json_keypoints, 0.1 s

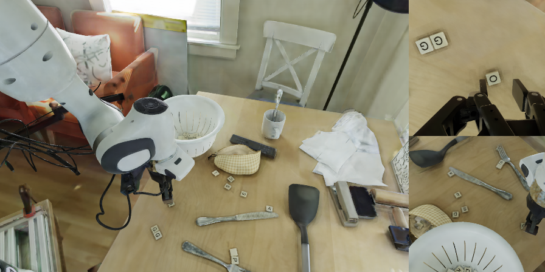R 429 66 50, 0 1 -100, 32 95 1, 37. Camera 322 -340 686, 37 62 -69, 86 -51 -1
{"arm": {"points": [429.0, 65.0, 170.4, 420.0, 39.4, 50.1, 438.0, 93.0, 50.6]}}

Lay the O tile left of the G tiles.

{"arm": {"points": [439.0, 64.0, 144.7, 438.4, 35.5, 24.8, 439.8, 92.0, 24.6]}}
